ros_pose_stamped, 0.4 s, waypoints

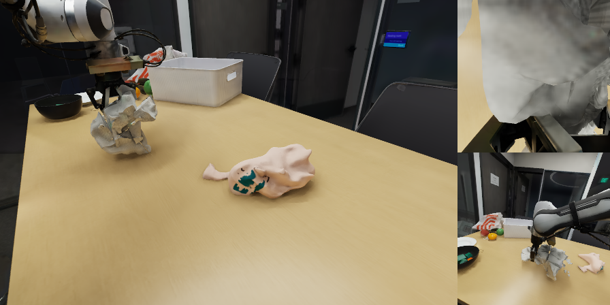R 577 427 80, -2 -1 -100, -94 35 1, 54. Camera 163 -325 344, 70 54 -46, 59 -81 -3
pose: {position: {x: 0.5766, y: 0.4266, z: 0.0801}, orientation: {x: 0.571, y: -0.821, z: -0.001, w: 0.011}}
gripper: {position: 0.0543}

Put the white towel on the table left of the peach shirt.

pose: {position: {x: 0.5918, y: 0.4567, z: 0.0588}, orientation: {x: 0.565, y: -0.825, z: -0.004, w: 0.001}}
gripper: {position: 0.0157}
